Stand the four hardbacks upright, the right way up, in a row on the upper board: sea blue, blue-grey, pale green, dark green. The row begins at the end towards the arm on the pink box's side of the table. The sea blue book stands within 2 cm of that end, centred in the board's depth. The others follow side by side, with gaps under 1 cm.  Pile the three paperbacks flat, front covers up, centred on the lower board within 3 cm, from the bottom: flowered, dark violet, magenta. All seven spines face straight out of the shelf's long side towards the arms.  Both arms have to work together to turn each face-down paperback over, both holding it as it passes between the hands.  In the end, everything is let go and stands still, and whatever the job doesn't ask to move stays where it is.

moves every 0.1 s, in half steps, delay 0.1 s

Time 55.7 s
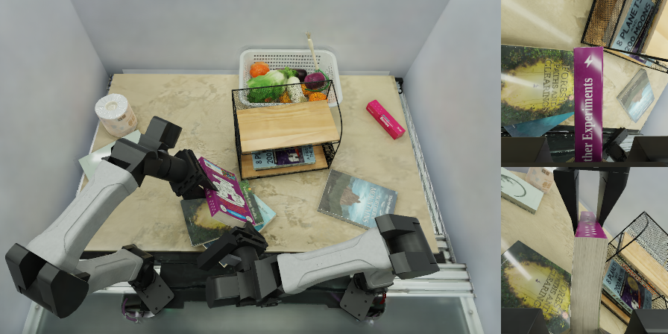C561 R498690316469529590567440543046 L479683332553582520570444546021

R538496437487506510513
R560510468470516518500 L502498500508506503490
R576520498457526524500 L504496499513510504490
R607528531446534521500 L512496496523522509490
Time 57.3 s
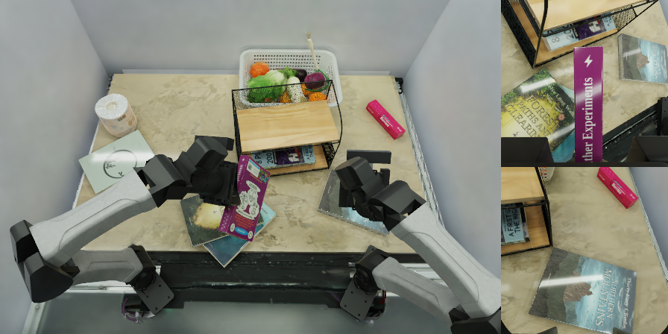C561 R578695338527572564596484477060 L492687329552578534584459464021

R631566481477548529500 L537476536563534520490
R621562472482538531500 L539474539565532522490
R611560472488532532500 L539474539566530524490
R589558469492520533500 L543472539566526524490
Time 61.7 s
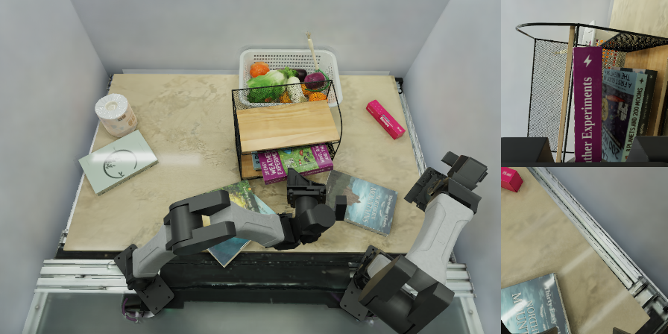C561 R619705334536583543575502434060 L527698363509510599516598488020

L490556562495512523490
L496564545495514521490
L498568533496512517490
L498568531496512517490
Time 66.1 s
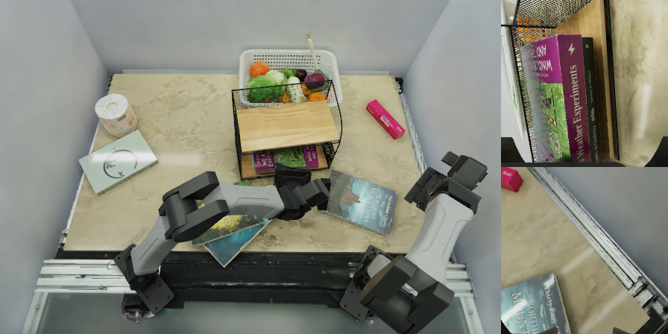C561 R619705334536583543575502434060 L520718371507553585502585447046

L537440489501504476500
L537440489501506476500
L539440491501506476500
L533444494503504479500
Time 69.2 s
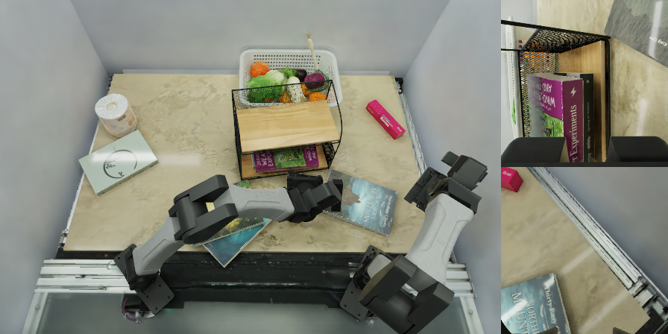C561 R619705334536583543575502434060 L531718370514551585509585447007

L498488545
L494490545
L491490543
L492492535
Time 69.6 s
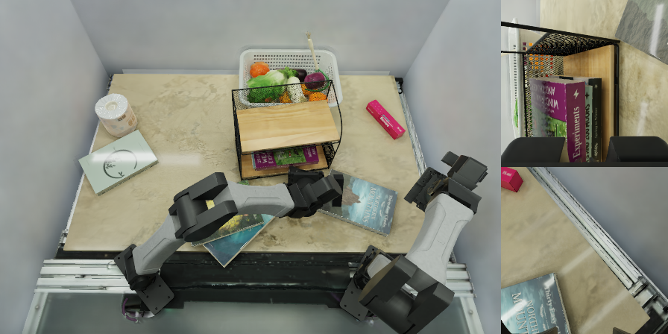C561 R619705334536583543575502434060 L532717373515551585509584447007

L496492529
L497494521
L498494516
L499496496
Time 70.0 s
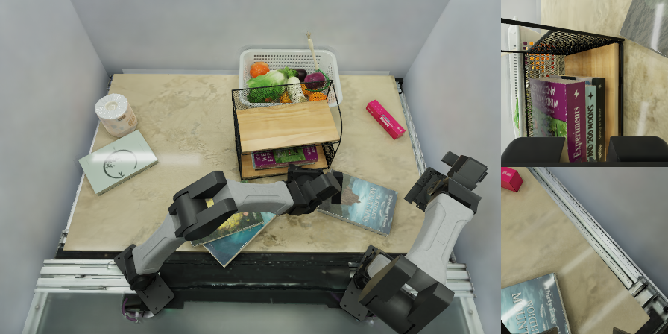C561 R619705334536583543575502434060 L532717375515551585509584447007

L503496477
L501496480
L500496486
L501496492
L498496496
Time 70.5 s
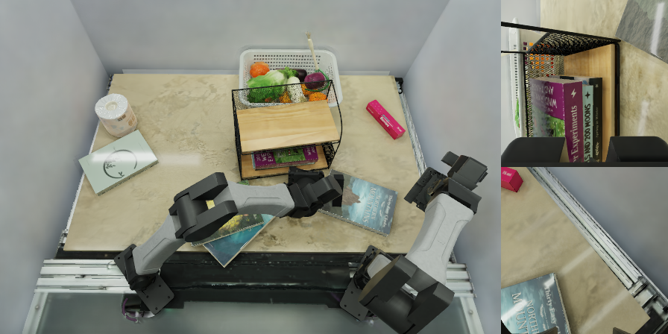C561 R619705334536583543575502434060 L532717373514551585509585448007

L498496498
L500496498
L502494498
L502494500
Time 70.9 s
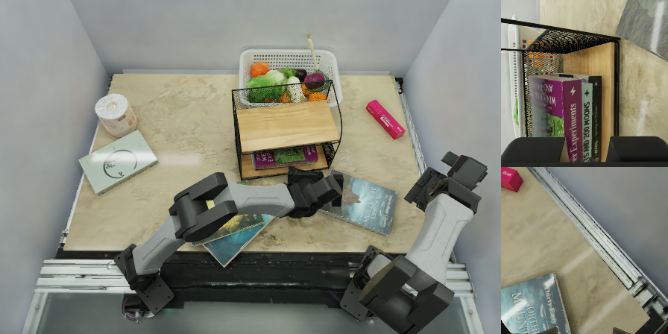C561 R619705334536583543575502434060 L531717373514551585510585447007

L502494500
L502494500
L502494500
L502494500
L502494500
L502494500
L502494500
L502494500
L502494500
L502494502
L502494502
L500494500
L500496500
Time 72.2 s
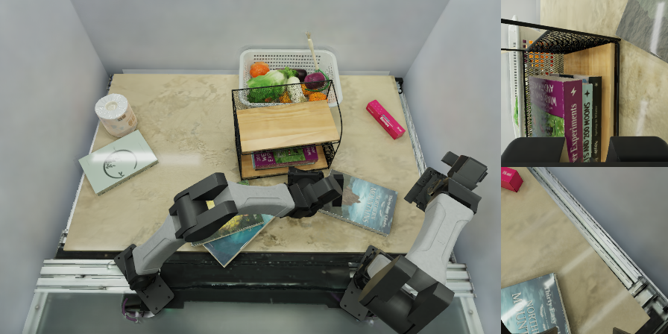C561 R619705334536583543575502434060 L532717373514551585510584447007

hold
hold
L491482495483506496540
L483468490467512494540
L480452484454514484533
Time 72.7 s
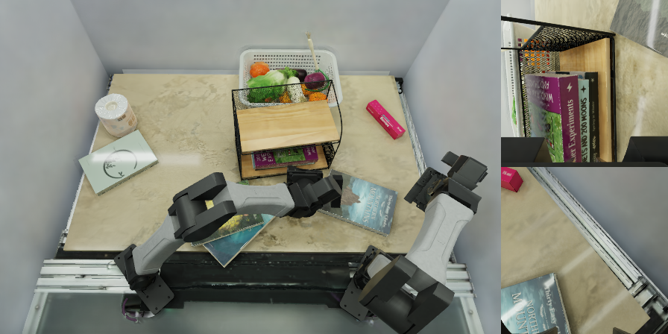C561 R619705334536583543575502434060 L529716370513558580504581441044

L478446483448514474511
L466452474442510473500
L459464463436508474500
L451470446432506474500
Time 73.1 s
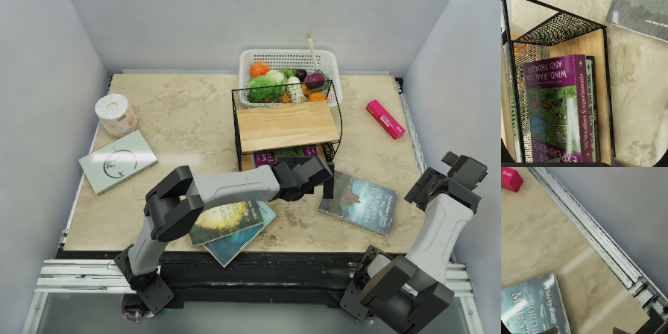C561 R619705334536583543575502434060 L521706366521576561506561421055

L445468434428504473500
L438462421426500471500
L433460414424496469500
L431456404423490467500
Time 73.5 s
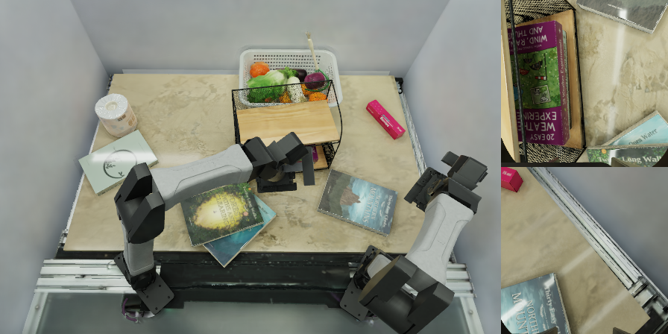C561 R619705334536583543575502434060 L508700356526590534511533406055

L429458398421486468500
L428458390417480468500
L423462387413476469500
L430468390411470467500
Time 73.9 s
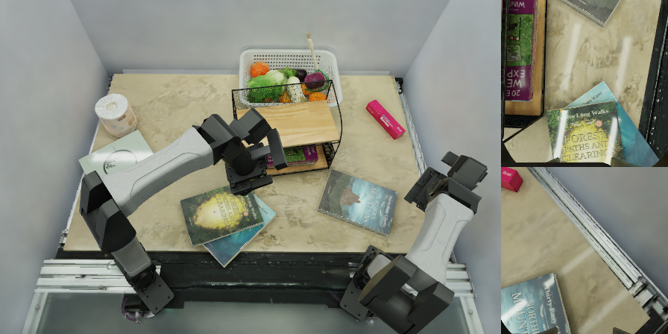C561 R619705334536583543575502434060 L493689341537593503522494403055

L436468397413464465500
L451472416417458462500
L459472431419454462500
L466484458424448461500
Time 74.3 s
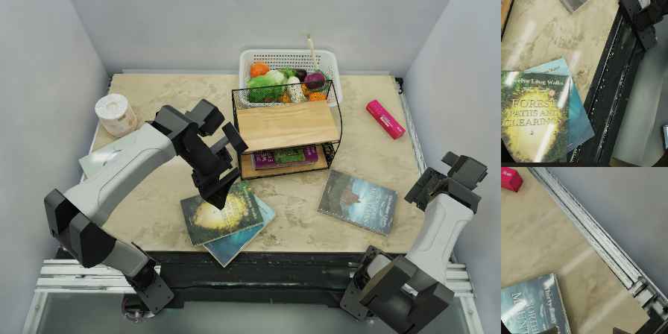C561 R619705334536583543575502434060 L480682327554581478538453420055

L471496479428444459500
L467518508436438460500
L463534527442434459500
L451562543453430464500
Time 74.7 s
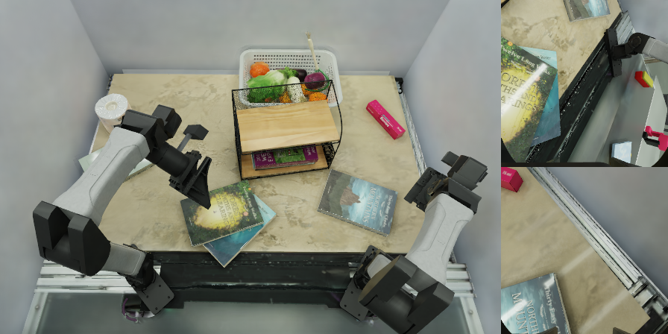C561 R619705334536583543575502434060 L473683325575561476548424456055

L442580552461430467500
L433600541468432472500
L430614533471436476500
L433622513473442481500
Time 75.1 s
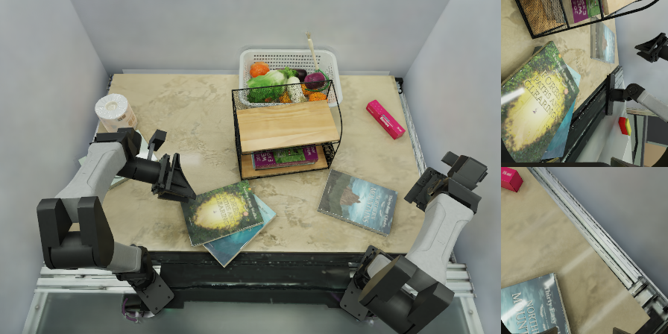C561 R619705334536583543575502434060 L460698334589546506546412491055

L437620498476448487500
L449610478481456490500
L458602469483462492500
L478568471485476492500
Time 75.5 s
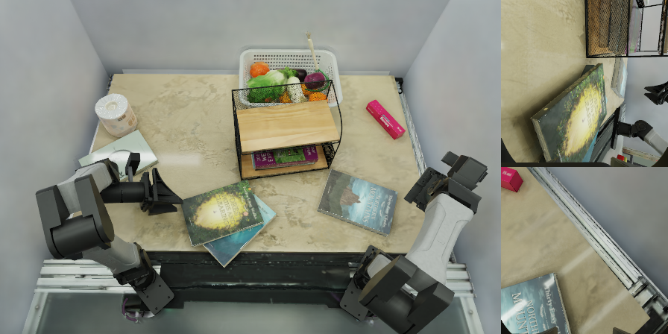C561 R619705334536583543575502434060 L451714336586544525544410508055

L495538476489490493500
L502518484494496497500
L502516486496498497500
L502516486496498497500
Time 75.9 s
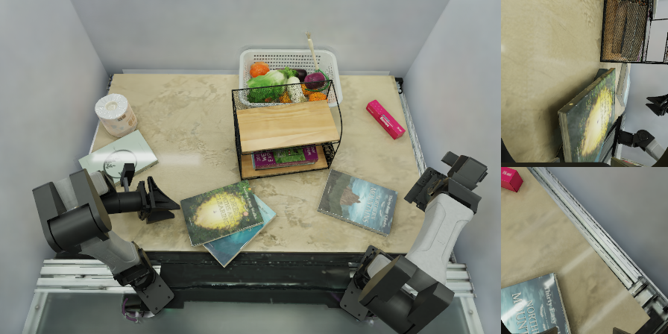C561 R619705334536583543575502434060 L449719334585544529542410513055

L502516486496498497500
L502512488496498497500
L503506492
L502504498
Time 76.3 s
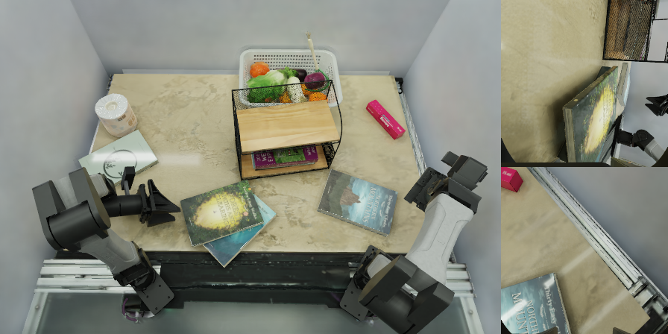C561 R619705334536583543575502434060 L449721332585543529540410516055

hold
hold
hold
hold
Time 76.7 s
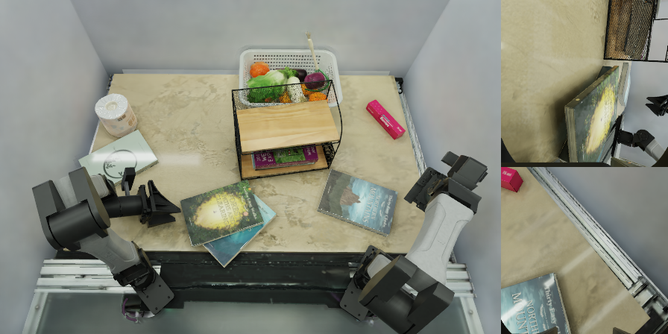C561 R619705334536583543575502434060 L449721332585543529540410515055

L521508503500498500500
L539518509502496502500
L555514507496494499500
L559504507487492492500
L557500507480492488500
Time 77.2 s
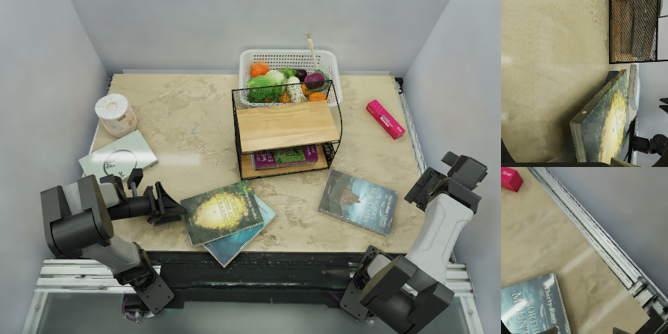C561 R619705334536583543575502434060 L454727335583545534546411506055

L557502507476492489500
L540502497475494491500
L523502489473494495500
L509502491480494499500
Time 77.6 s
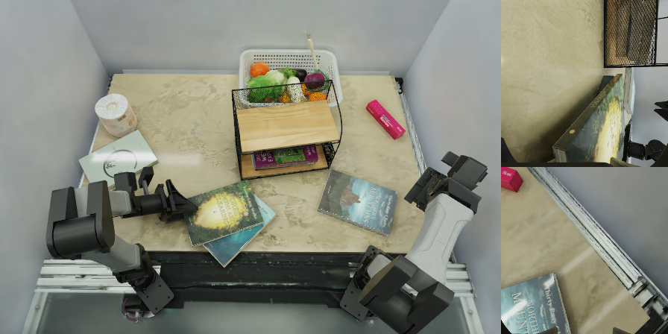C561 R619705334536583543575502434060 L461727337584542534542410509054

L505502495488498500500
L505502495492500501500
L505502495
L504502498
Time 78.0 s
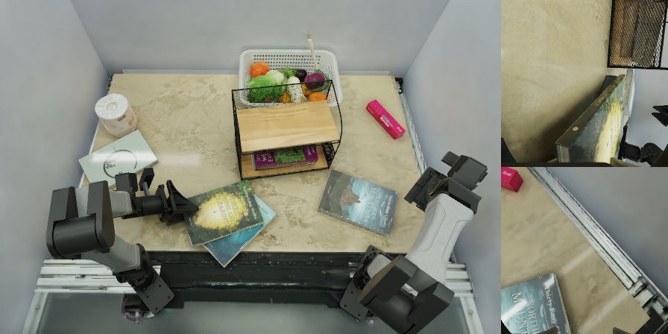C561 R619705334536583543575502434060 L461727337584543533541410514054

hold
hold
hold
R459484527510504519500 L500500500500500500460
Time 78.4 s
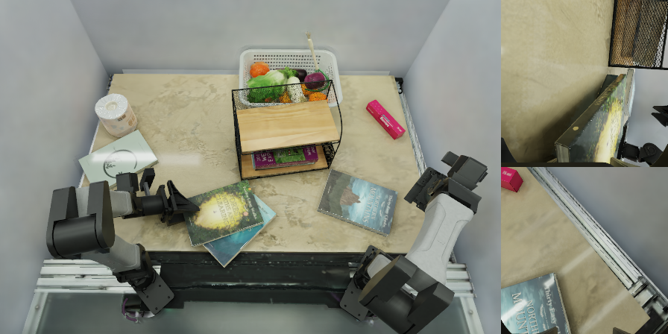C561 R619705334536583543575502434060 L462727336584544533541410516054

R417466557521506540500 L500498500502500498460
R387446575527512555500 L500490500504500487461
R374436585530518565500 L498486498508500481478
R362432572523522572500 L492486499511498472480
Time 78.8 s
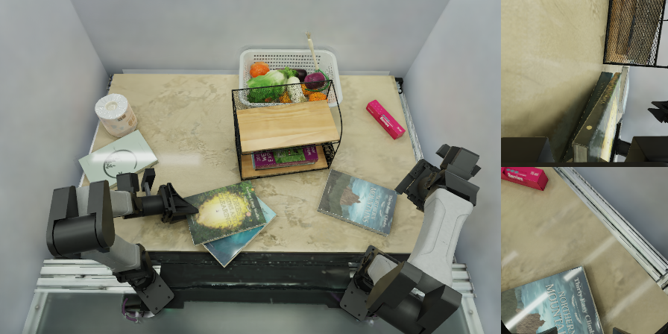C561 R604699341520584550572522434060 L463725336587538531535408516019

R355430561518524578500 L488482500512498466482
R353422549508524580500 L483474496512498464484
R352418539500524583500 L481462496516498466485
R354412527492524582500 L476444505524498479487
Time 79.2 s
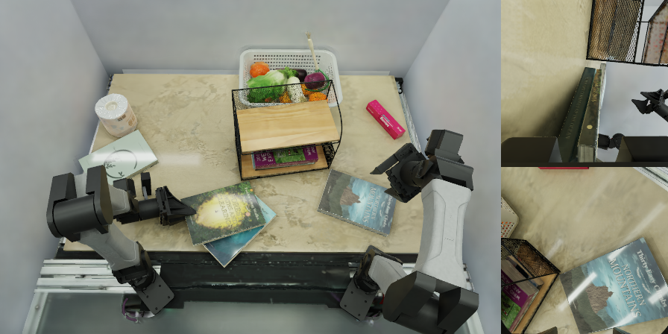C561 R581689348493584553555548431060 L462721333593519531514403519011

R355408514484524583500 L471434512531498492489
R357404500474524582500 L481440523549504504491
R360402492468522581500 L490450535572510511491
R369402482459522576500 L505450542580516510491
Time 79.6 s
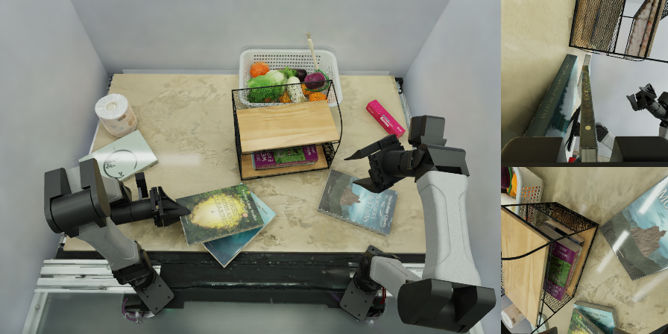C561 R561678348469582548533556424060 L460713331594517529512402519009

R376402475453520573500 L523440539575520505491
R407420480457518558500 L535434534573522501491
R431438485463516545500 L538424529566524496491
R461464495475512527500 L543414521557526491491
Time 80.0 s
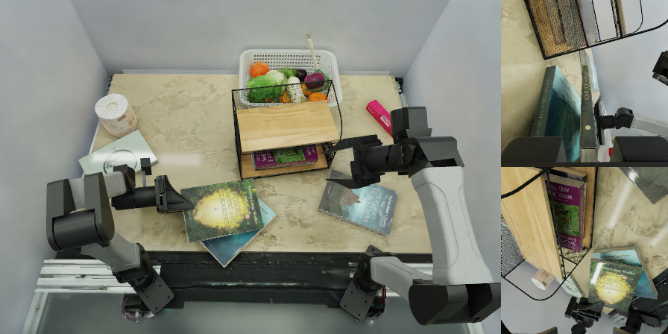C561 R543665343447577535511547413060 L464711335596519520523405477009

R480478499484508516500 L545412518561528490491
R490488503489504509500 L547408518565528490491
R492490503493502507500 L546408514565528490491
R493492505497502504500 L546410510563526492491
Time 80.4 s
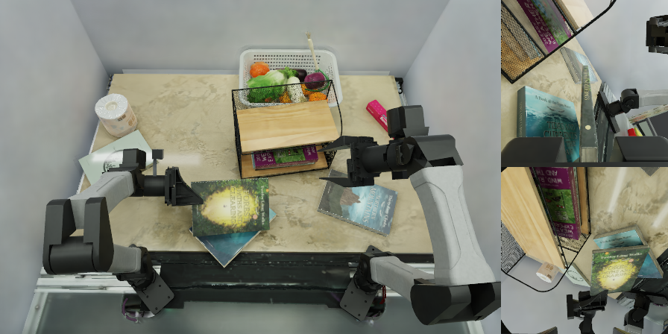C561 R540662342442576531504541409060 L471703337598518508520422441009

R494492503 L545414508565526492491
R494494503 L546416510568524493492
R496496502 L546416512570522493492
L546418514572518495492
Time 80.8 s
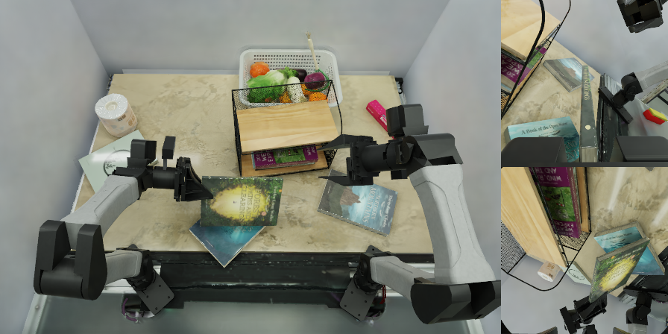C561 R540662343442575531503540408060 L478697339598519503513444418009

L545418518576516494492
L549416524580512496492
L552416532588510495492
L557410537594506492492
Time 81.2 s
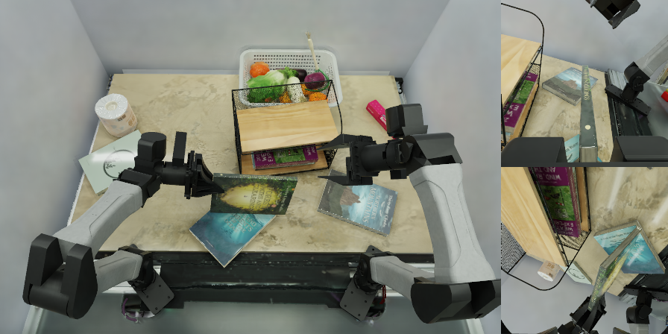C561 R539661343441575531502540408060 L487690342598520502505481402009

L558406541595502490492
L557406535591500488492
L556406531585498489492
L535422524563496490492
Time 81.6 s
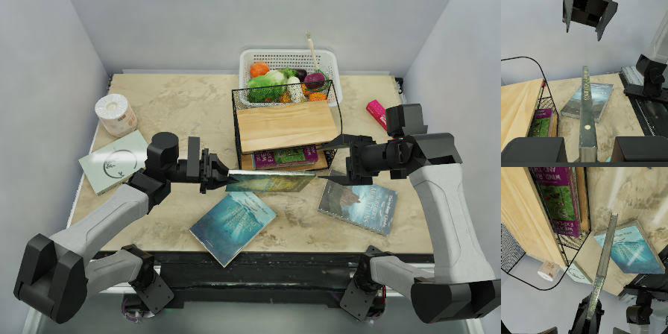C561 R539661343441575531502540408060 L496684346598517506503517402008

L517432520543496490492
L503438520531496490492
L502440512527500491492
L503440506525504489492
